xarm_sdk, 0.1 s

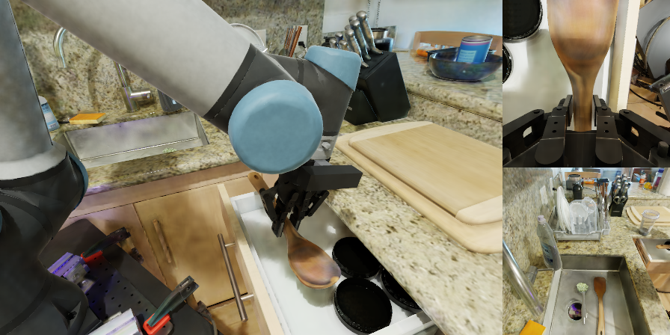R 359 -244 160, -22 12 -97, -81 53 25, 23. Camera 64 -405 509, 66 52 -54, 59 -81 -6
arm.set_servo_cartesian([359.5, -244.1, 159.6, 165.8, -1.2, -123.1])
arm.set_gripper_position(227)

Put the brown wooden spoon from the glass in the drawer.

arm.set_servo_cartesian([352.2, -244.8, 148.3, 164.1, -2.6, -124.6])
arm.set_gripper_position(1)
